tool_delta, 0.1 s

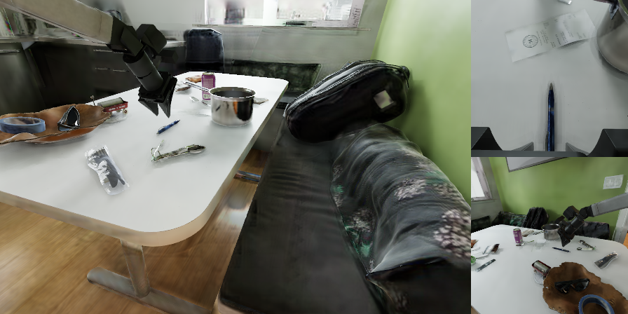R -225 239 701, 19 78 60, 95 1 -31, 40. Camera 299, 2 48 87, 100 -4 0

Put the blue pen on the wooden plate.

R500502509500500500499
